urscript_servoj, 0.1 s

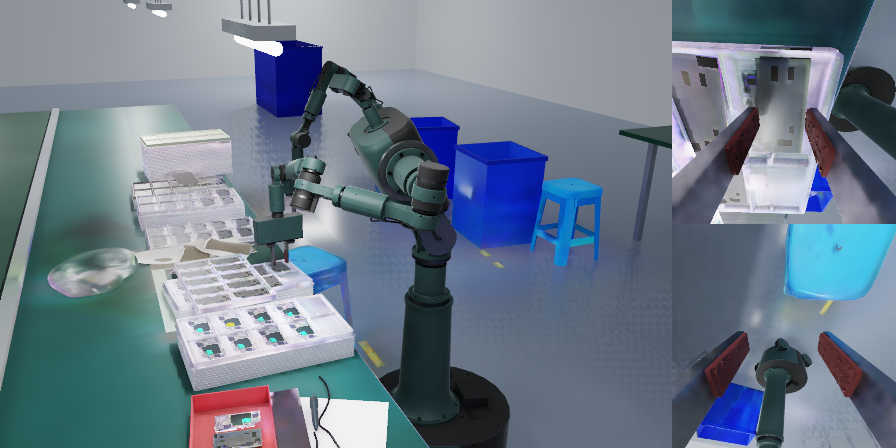R joints 74 25 77 108 105 -28 -113, 414 -614 44, -2 8 -100, -80 -60 -4, 55. L joints -37 123 26 -51 -116 75 -6, 531 -56 60, -2 6 -100, -95 -31 0, 35. Base. Head 11 62. Camera 636 1838 871, -14 -93 -34, -99 15 0
servoj([1.2902, 0.4382, 1.3456, 1.8808, 1.8247, -0.4802, -1.9726]) # right
rq_move(93) # right
servoj([-0.6428, 2.1447, 0.4453, -0.8963, -2.0167, 1.3144, -0.1108]) # left
rq_move(152) # left
set_base([0.000, 0.000, 0.0000])
set_head([0.1940, 1.0816])

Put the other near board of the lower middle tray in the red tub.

rq_move(96) # right
servoj([-0.6367, 2.1449, 0.4484, -0.8872, -2.0167, 1.3143, -0.1012]) # left
set_base([0.000, 0.000, -0.0003])
